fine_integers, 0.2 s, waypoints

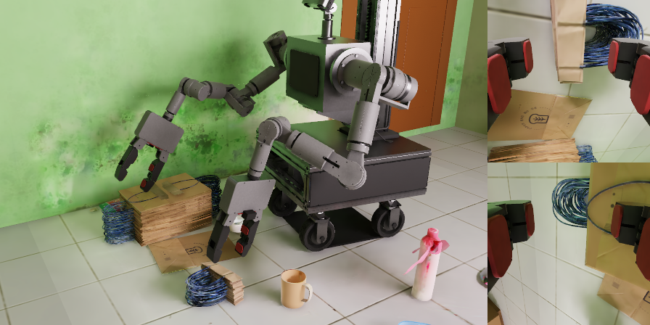R 738 -200 240, 55 14 -82, -80 -20 -57, 106. L 500 310 148, 27 -11 -96, 92 33 22, 106. Camera 933 1683 994, -32 -89 -34, -94 34 0
73832,-20045,23974,-20588,16096,-5016,10600,49992,31001,14753,16612,23178,980,10600

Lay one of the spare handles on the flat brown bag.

73290,-20226,25033,-20591,16183,-4848,10595,50037,30899,14770,16609,23153,954,10597
